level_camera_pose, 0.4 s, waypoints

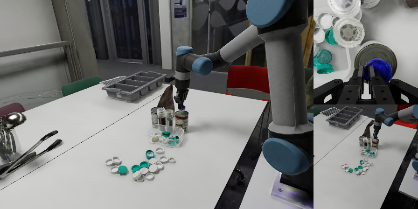R 99 452 979, -7 100 5, 55 0 84, 6. Camera 617, -3 41 91, 100 6 0
R525613495493600505555500584006

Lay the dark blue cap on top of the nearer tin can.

R525615495494600504555500584000
